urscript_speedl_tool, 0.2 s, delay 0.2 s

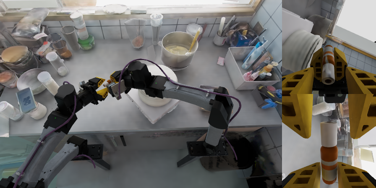R -134 598 448, -85 36 39, -21 -90 37, 19. L -170 588 409, 62 18 76, -19 -91 38, 41. Camera 882, 0 85 52, 100 0 0

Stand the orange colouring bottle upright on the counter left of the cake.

speedl(in_tool([0.003, 0.000, 0.002, -0.01, 0.01, -0.02]), a=5) # right
rq_move(245) # right
speedl(in_tool([0.002, 0.000, -0.002, 0.00, 0.00, 0.00]), a=5) # left
rq_move(145) # left
